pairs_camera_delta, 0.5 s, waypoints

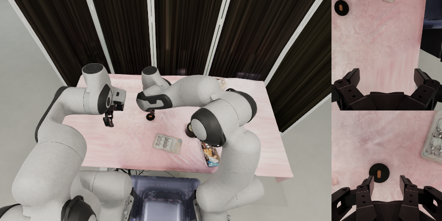R -78 -8 1145, -1 55 84, 1 84 -55, 42. L -257 34 920, -2 55 83, -2 83 -55, 85. Camera 1093, 1 -54 -84

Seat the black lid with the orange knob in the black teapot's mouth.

R: position x=-19 y=+9 z=+46 rotation rx=+0.1 ry=+0.6 rz=+0.4 grip=+1
